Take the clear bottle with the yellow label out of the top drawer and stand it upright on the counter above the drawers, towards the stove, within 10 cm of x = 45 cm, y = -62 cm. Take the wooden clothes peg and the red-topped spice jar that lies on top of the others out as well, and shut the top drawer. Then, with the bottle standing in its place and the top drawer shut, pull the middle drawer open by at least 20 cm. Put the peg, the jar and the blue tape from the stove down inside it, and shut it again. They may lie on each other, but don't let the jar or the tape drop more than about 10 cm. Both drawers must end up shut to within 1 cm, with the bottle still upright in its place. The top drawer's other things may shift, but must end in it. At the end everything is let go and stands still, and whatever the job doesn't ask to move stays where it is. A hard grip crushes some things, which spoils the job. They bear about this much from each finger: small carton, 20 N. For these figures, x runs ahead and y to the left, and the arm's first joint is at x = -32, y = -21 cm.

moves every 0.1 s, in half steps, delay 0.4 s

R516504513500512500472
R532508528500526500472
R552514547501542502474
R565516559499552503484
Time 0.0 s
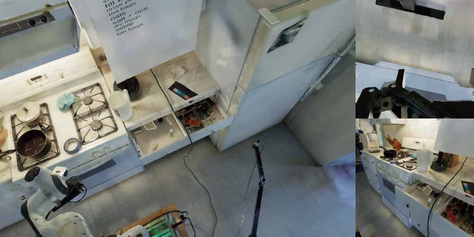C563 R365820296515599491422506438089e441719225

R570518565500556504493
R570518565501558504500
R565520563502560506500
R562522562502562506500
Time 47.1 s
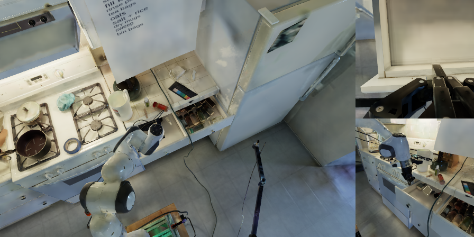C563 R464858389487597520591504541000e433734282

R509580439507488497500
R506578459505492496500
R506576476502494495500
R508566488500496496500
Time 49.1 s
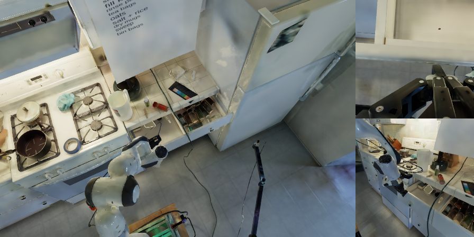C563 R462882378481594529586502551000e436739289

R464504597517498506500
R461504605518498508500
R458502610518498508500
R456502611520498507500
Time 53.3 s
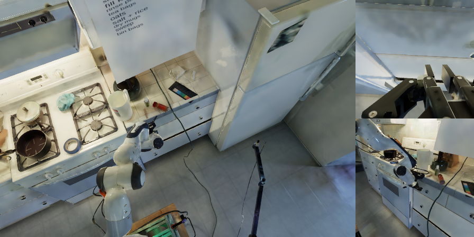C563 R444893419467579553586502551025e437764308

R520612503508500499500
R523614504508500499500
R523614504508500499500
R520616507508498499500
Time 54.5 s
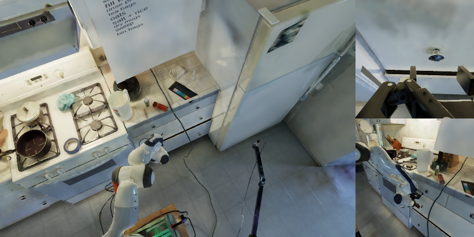C563 R448935417464571560587503549060e445797316

R489548538496498491500
R491540531496498491500
R496536517496498489500
R502532506496498489500
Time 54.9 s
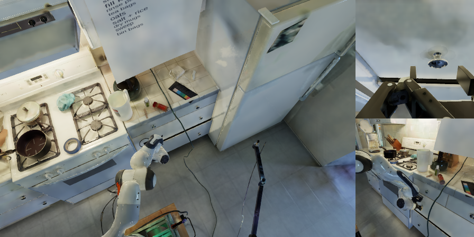C563 R446944424463568563587503548060e445811316

R507528497494498489500
R508526493494496489500
R509524490494496489500
R507524489494496489500
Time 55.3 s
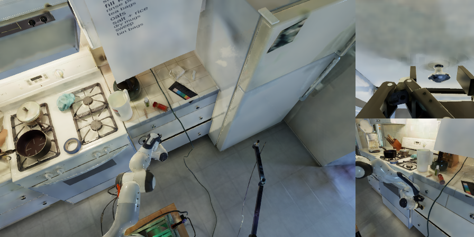C563 R443946429463568563588503548060e443820314

R502520489495498491460
R499514492496498495460
R500508496499500496460
R504502499500500500460
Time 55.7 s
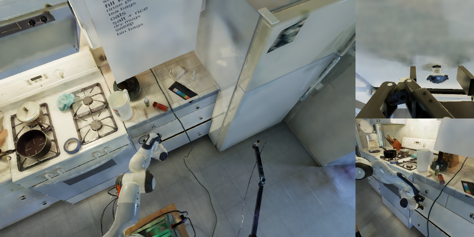C563 R444947430464569563588502548060e443822314

R502498499501500502461
R494500496501500502468
R494500496501500502468
R495500498501500502468
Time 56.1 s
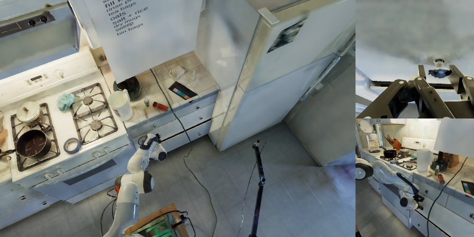C563 R445950429466571561587500549035e441824313

R495500498
R495500498
R495500498
R495500498
R504500477499500503490
R516500458496500501490
R529500429494498500490
R541500405490498497490
R549500387488498496490
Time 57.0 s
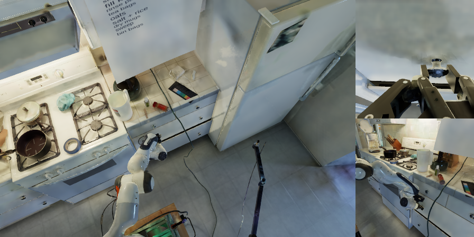C563 R445949429466571561587499549032e441823314

R555500374485498495490
R558500367485498493490
R561500363484498491490
R561500361484498491490
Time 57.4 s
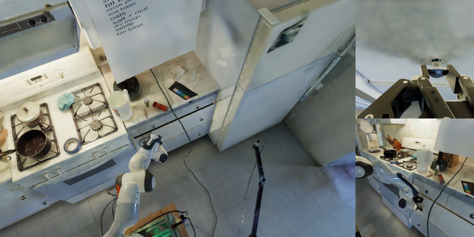C563 R447949425466571562587500548032e443819315

R561500361484500491490e539416500
R561500361484500491490e537422497
R561500361484498491490
R561500363484498491490
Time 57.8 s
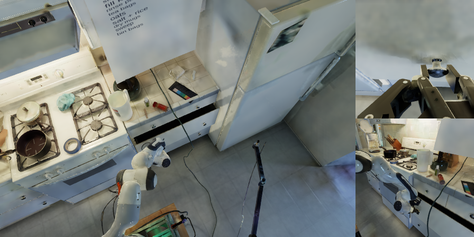C563 R453950412467574559587500549032e447809316

R560500364484498491490
R560500364486498492490
R557498369486498492490
R546498390488498492490
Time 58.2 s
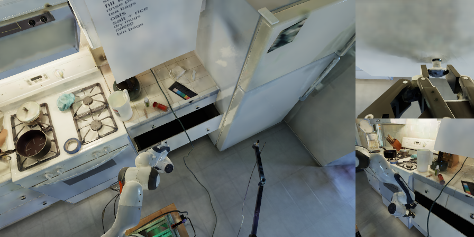C563 R460950399469577555587501549032e451801316

R542498401488500492490
R536498414489498493490
R532498421491498493490
R525498435492498495490
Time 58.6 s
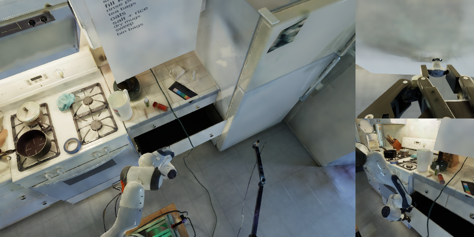C563 R467950386470580552587501549032e455795315

R522498438493498494490
R521498443494498496490
R519498444494498496490
R519498444494498496490
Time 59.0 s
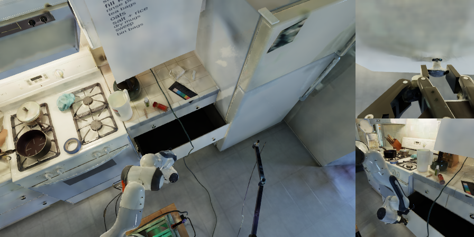C563 R470950378472582549588501548032e457792315

R519498448494498496490
R519498448494498496490
R519498448494498496490
R518498451494498496490
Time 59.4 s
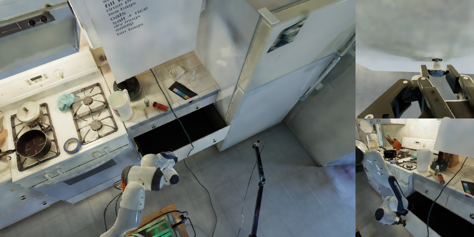C563 R472950375472583549588501548032e457791314

R515498454494498496490
R514498458494498496490
R511498462494498496490
R510498464494498496490
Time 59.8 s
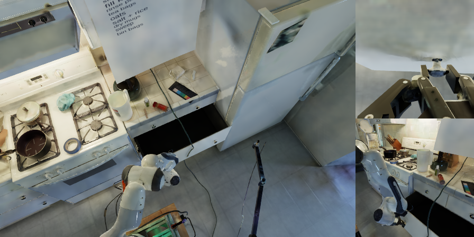C563 R473950372473583548588501548032e458791314

R510498464494498496490
R510498464494498496490
R510498464494498496490
R510498464494498496490
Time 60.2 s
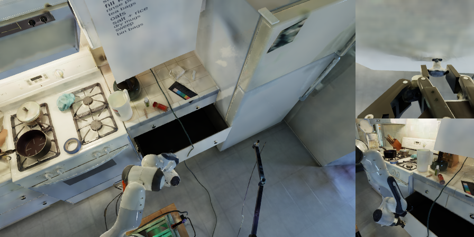C563 R474950371473584548588501548032e458790314

R510498464494498496520
R510498464494498496520
R510498464494498496520
R512496470497498497515
R514490486499498496506
R513484501
R508482510
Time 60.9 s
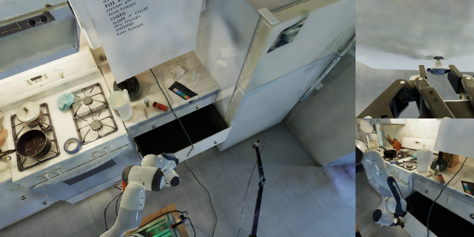C563 R473951370473584547587502548042e458790314

R504484511
R500492506
hold
R499504496
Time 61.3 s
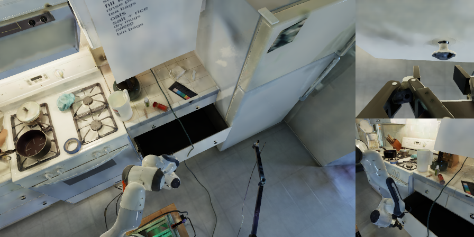C563 R475951366473585545587501549052e458790314

R499506496
R500484496
R500462496
R504432494
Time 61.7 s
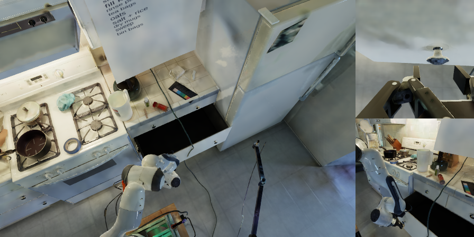C563 R475949367474585546587500549052e458788314

R505408492
R505372492497502499500
R503346492496506500500
R498328501489510498500
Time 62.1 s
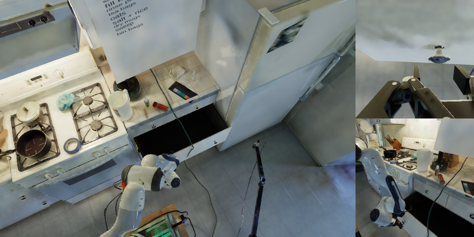C563 R475948366473585546587501549052e458786313

R493318509485514495500
R485318523481518494500
R476322533478518493500
R470330544479518495482
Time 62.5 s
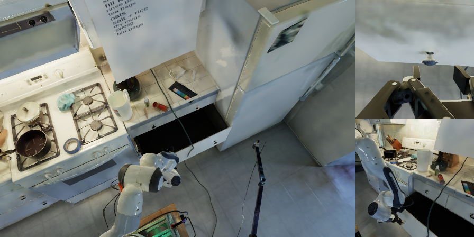C563 R477932366475586545587499549052e457773310

R466338551479518495482
R464346557480516497484
R467354560480516499494
R463358565483514500500
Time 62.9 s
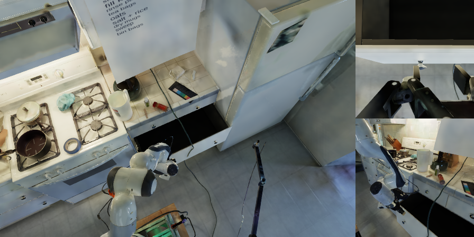C563 R477907371482591537590500544051e450754301

R460364569482512505500
R459368578485510506500
R461370588485510506500
R462374598485508506500
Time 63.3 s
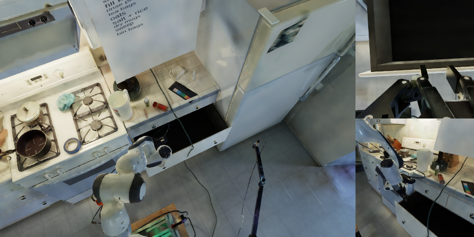C563 R472884381487595529592500540034e441742292

R461378607484508504500
R460392614485506501500
R461408622485506501500
R464440620487504499500
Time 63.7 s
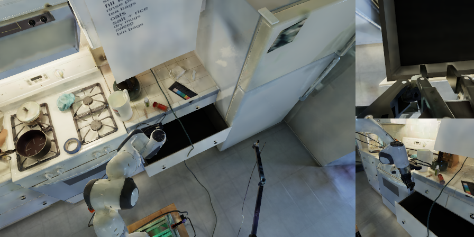C563 R464864392487596523593504537034e435737286

R470470618488504496500
R475490614489504493500
R477510614492502495500
R478520615492502495500
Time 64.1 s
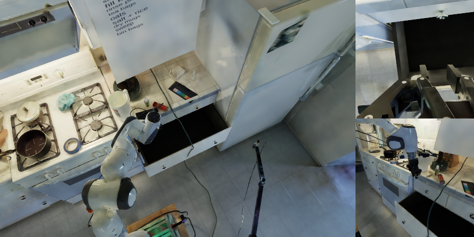C563 R456845405483597519593509535034e433737287

R478524611492502497500
R485524589495502498500
R484528581
R482528571
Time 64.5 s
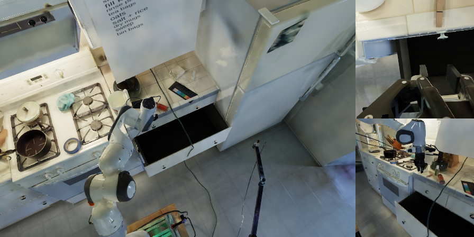C563 R450840419484597517594509534034e431745295

R482524565
R482524558
R483524551498502505500
R483522545498502505500
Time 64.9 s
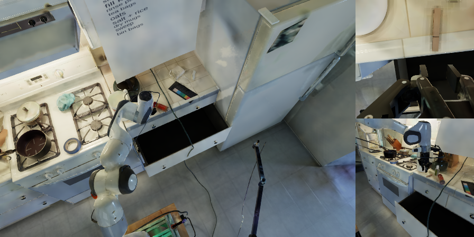C563 R448842429487598515594507533034e431755303

R483522539498502507500
R484518532498502507500
R485518529498502507500
R485518527497502508500
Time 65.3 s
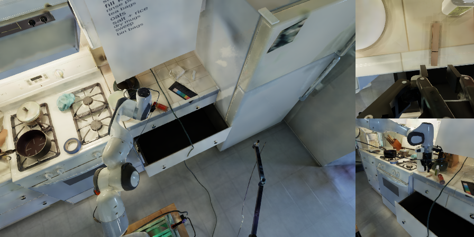C563 R446843435488598515594506533034e432763307

R483520528497502508500
R486518525498500507500
R489518521498500507500
R490516514498502507500
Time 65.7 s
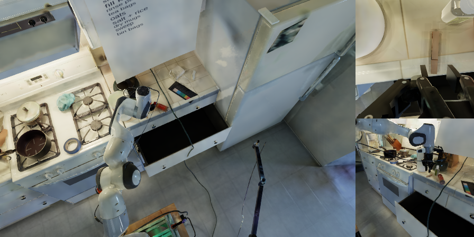C563 R445844438489598515594506533034e433767309

R490514512498502507500
R489514511498502507500
R488514509498502507500
R491510510498500507500
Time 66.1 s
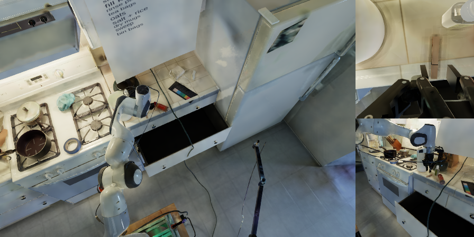C563 R445845440489598515594506533034e434770311

R494502513
R494492513
R495486510
R493488505
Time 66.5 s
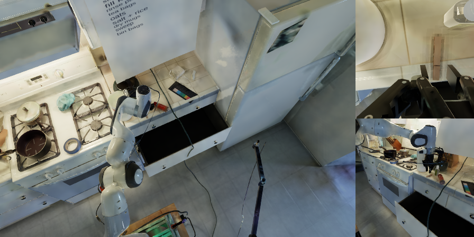C563 R444847440487598513594508532034e434772312

R496492500
R499498498
R500502496
R500504496
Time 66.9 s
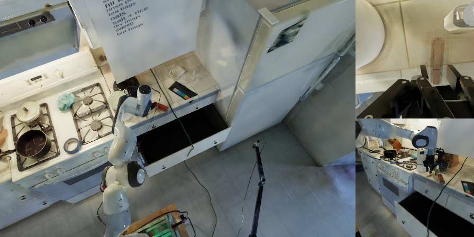C563 R444847442485598514594510532034e436775313

R500504496
R500502496
R500502496
R501502497
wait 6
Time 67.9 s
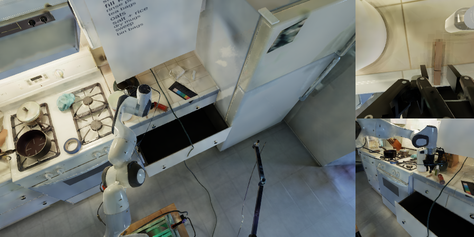C563 R443847442485598514594510533034e436776313

R505518502
R511540507
R510550509
R508554516
R505546519
R504536522
R502520523
R502508523
R502502523
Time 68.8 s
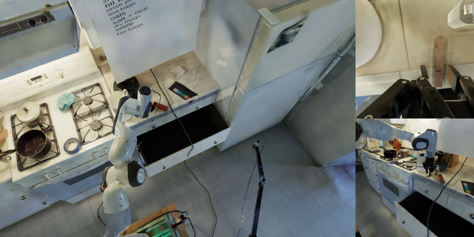C563 R444853441485598512594510532034e436777313

R503498520
R503500520
R505502518
R503502514502498499466
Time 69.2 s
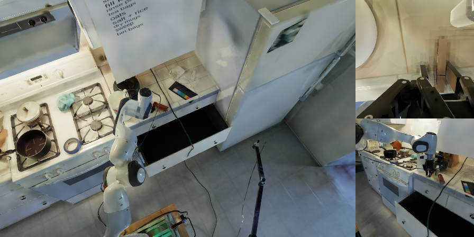C563 R444857441486598511594510532034e436779314

R499502509502498499466
R497500503500498500468
R495498498500500500478
R496500495498500501487
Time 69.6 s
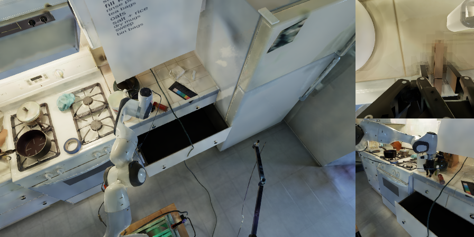C563 R444857443486598513594510532033e437781314

R498500494498500501490
R498500494498500501490
R500500494498500501490
R500500494
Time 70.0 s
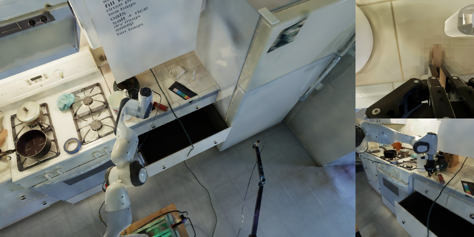C563 R444857444486598514594509533011e437783315

R500500494
R500500494
R500498494
R502478489
R504456483
R511436466
R519420448
R524428422
R526442400
R526460388
R524478377497502497490
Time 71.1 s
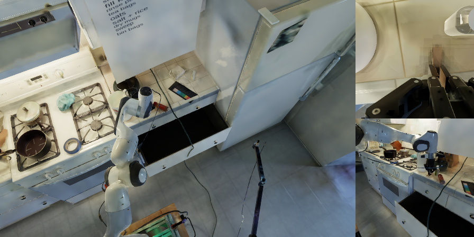C563 R445853443485598514594510533010e437779314

R524490371495502498490
R526494370495502498490
R528502372492500497490
R529510373492500497490
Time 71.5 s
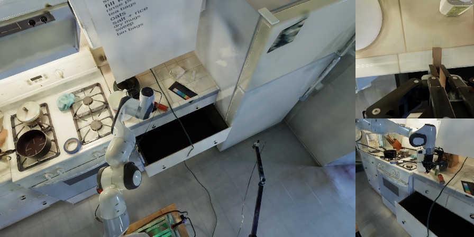C563 R448845434485598513594510533010e433764308

R529514378493500494490
R525528390493500494490
R521540398493500494490
R520550407493498494490
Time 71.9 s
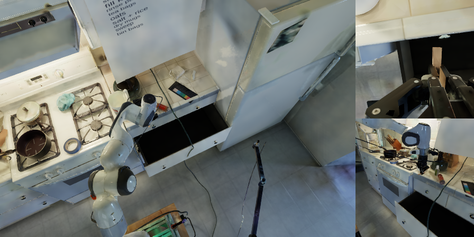C563 R451846419484598508594513531010e430752300

R520562422495498493490
R519570437495498493490
R515574449497500493490
R509580469498500494490
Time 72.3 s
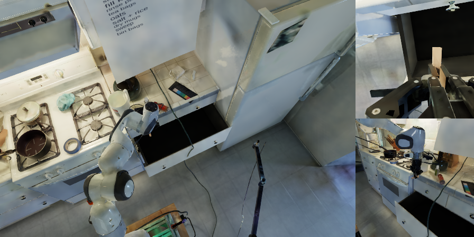C563 R453851404484599503594515530010e429745294

R506588483500500494490
R504596494500500494490
R508600503
R509602507500500496490e501552542
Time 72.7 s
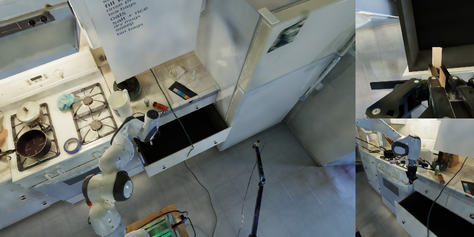C563 R455863394485599497594515530010e428745294

R511602513e506556543
R513600517501500497490
R514596525
R513596529
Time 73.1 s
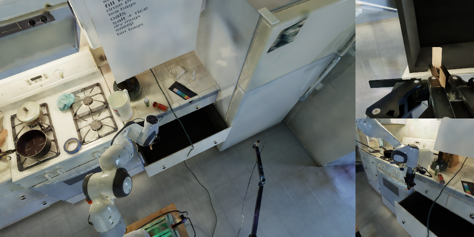C563 R453877391486599494594515529010e427750298

R512598532505498496490
R510600532505498496490
R511602534505498496490
R512602536505500496490
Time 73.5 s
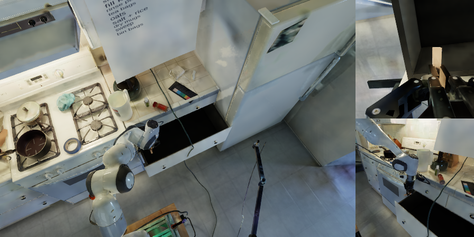C563 R452892389485599492594516529010e427757303

R512602538505500496490
R512602538505500496490
R511604541507500495490
R511604541507500495490
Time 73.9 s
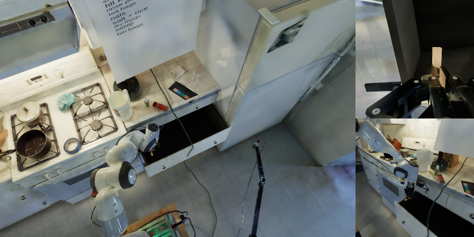C563 R451906390486599491594517529010e427767308

R511606541507500497490
R511606541507500497490
R512606543507500497490
R512606543507500495490
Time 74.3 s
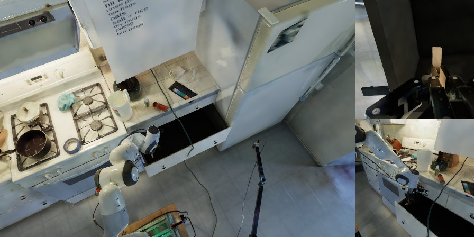C563 R451921391486598490594517529010e428778313

R510606543507500495490
R508608544507502495490
R507606542507502497490
R509580540507502497490
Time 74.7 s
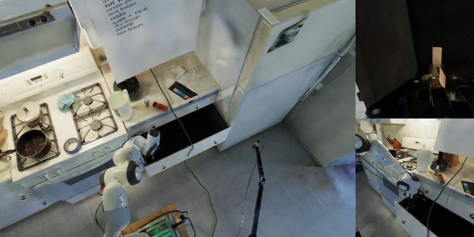C563 R450935393486598490594517529010e430791316

R510572537507502495490
R510564537507502495490
R507558536507502495490
R507554529505502496490
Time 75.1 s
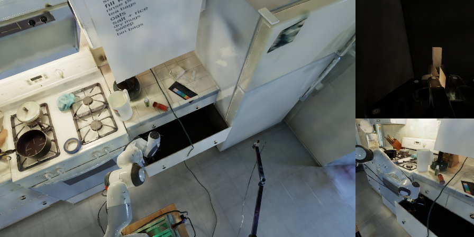C563 R449949394486598490594517530010e432805316

R509546524
R510540522
R510528520
R512524519e530544489
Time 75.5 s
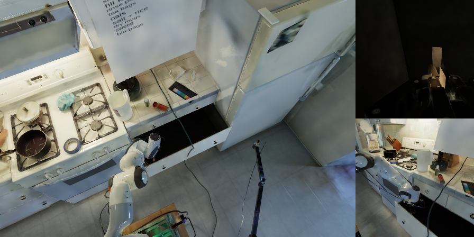C563 R449958397486599491594516529010e434816315

R511520517e529540487
R511520517
R513522517
R511520513
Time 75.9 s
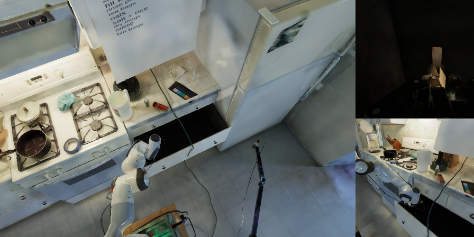C563 R449964398486599492594516529010e436823314

R509516512
R508512510
R508506510
R508504510
